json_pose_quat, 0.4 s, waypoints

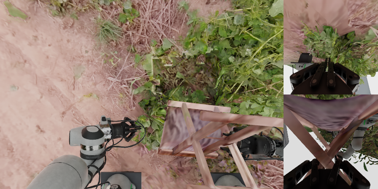R 316 -164 407, 14 98 16, -99 15 -6, 53. L 328 185 160, 3 -83 -56, 100 3 0, 7. Camera 487 145 1055, 3 3 -100, -1 -100 -3
{"right": {"position": [0.316, -0.164, 0.407], "rotation": [0.588, -0.441, 0.477, 0.482], "gripper": 0.053}, "left": {"position": [0.328, 0.185, 0.160], "rotation": [0.336, 0.614, 0.635, -0.326], "gripper": 0.007}}

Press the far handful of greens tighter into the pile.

{"right": {"position": [0.317, -0.164, 0.407], "rotation": [0.592, -0.439, 0.476, 0.479], "gripper": 0.013}, "left": {"position": [0.342, 0.148, 0.133], "rotation": [0.338, 0.614, 0.635, -0.324], "gripper": 0.008}}
